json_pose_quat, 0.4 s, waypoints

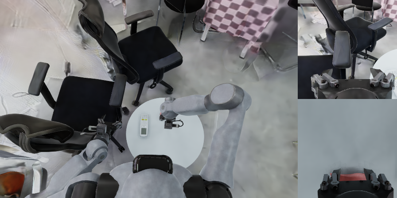R 443 -107 33, 14 -1 -99, 4 100 -1, 56. L 415 217 172, 80 -10 -60, -15 -99 -4, 90. Camera -4 9 1279, 43 0 -90, 1 -100 0
{"right": {"position": [0.443, -0.107, 0.033], "rotation": [0.072, 0.020, 0.997, -0.006], "gripper": 0.056}, "left": {"position": [0.415, 0.217, 0.172], "rotation": [0.018, 0.890, -0.075, 0.449], "gripper": 0.090}}

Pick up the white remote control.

{"right": {"position": [0.422, 0.041, 0.076], "rotation": [0.051, 0.014, 0.999, -0.001], "gripper": 0.074}}
